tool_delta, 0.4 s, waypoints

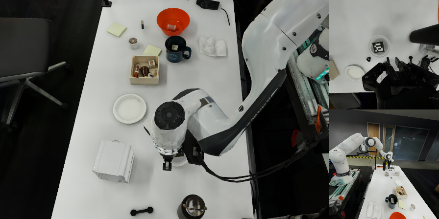R 13 846 243, 0 100 1, -8 1 -100, 27. Camera 1012, 0 89 45, 100 0 0

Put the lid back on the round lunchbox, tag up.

R501504483499501498499
